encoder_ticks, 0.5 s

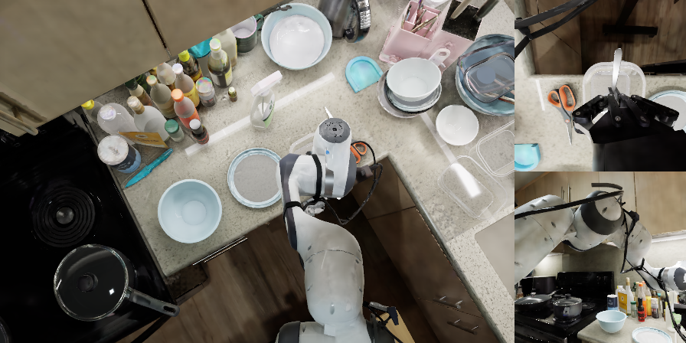R joints -18 43 -13 -86 5 121 -33, 584 -338 46, -16 -1 -99, -4 100 0, 9. Camera 487 -62 1303, 16 -8 -98, -46 -89 0
1842,2535,1900,1064,2110,3421,1678,9

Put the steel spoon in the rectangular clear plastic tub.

1841,2535,1900,1064,2109,3415,1675,0
